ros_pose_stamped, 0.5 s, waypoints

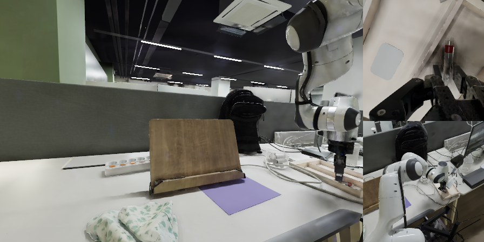R 342 -577 34, -2 -15 -99, -32 94 -13, 25. Camera 51 311 305, 92 -39 -10, -38 -92 5
pose: {position: {x: 0.3417, y: -0.5766, z: 0.0344}, orientation: {x: 0.163, y: -0.984, z: 0.071, w: 0.024}}
gripper: {position: 0.0245}

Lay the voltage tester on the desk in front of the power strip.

pose: {position: {x: 0.3406, y: -0.5756, z: 0.0212}, orientation: {x: 0.158, y: -0.985, z: 0.060, w: 0.018}}
